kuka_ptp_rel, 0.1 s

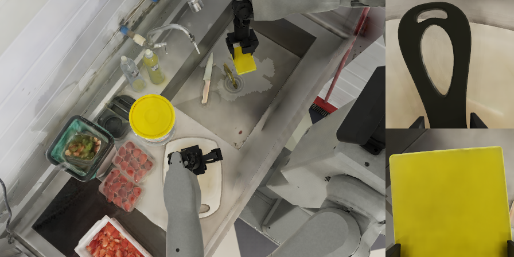R joints -56 -58 77 92 -7 17 83, 485 -254 279, -38 31 -87, 69 72 -4, 71. L joints 43 66 -71 -117 -8 5 73, 376 200 282, -20 -25 -95, -75 66 -2, 32. Camera 319 330 1499, 12 -18 -98, -82 -58 0

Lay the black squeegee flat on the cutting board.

R: PTP_REL {A1 -0.13, A2 0.77, A3 -0.12, A4 1.52, A5 0.26, A6 -4.39, A7 -1.19}
R: GRIP(65.2)
L: PTP_REL {A1 -0.49, A2 2.02, A3 -0.11, A4 0.07, A5 -0.38, A6 -3.07, A7 -0.28}
L: GRIP(9.1)
